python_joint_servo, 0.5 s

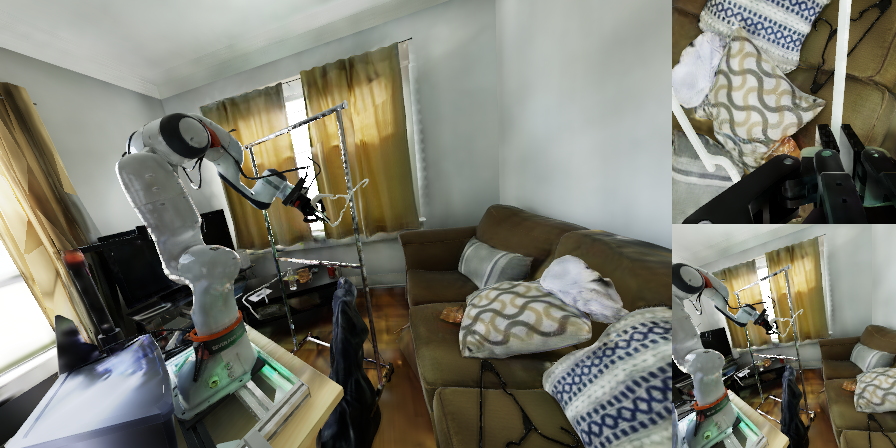R joints 12 -11 8 -131 -52 105 -6, 491 -19 860, 18 -76 -62, -65 38 -66, 6. Camera -145 -663 1023, 72 67 -20, 64 -74 -18
arm.servo_j([0.216, -0.189, 0.141, -2.280, -0.912, 1.826, -0.098])
arm.gripper.move(0.006)

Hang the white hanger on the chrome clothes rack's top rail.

arm.servo_j([0.278, -0.045, 0.368, -1.989, -1.188, 1.404, 0.124])
arm.gripper.move(0.000)
